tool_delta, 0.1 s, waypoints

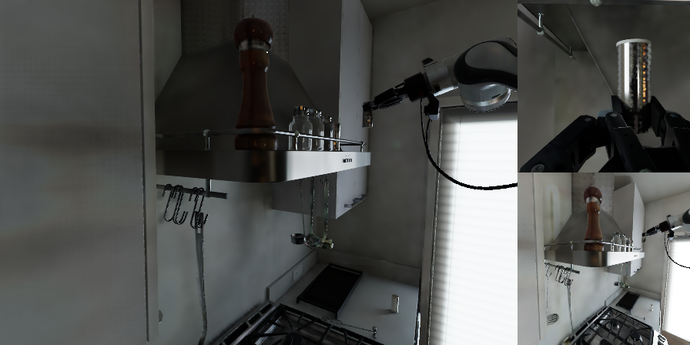R 355 -145 821, -76 32 56, -59 1 -81, 31. Camera 796, 0 8 100, 100 0 0

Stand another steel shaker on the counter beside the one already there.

R534498461496502500469
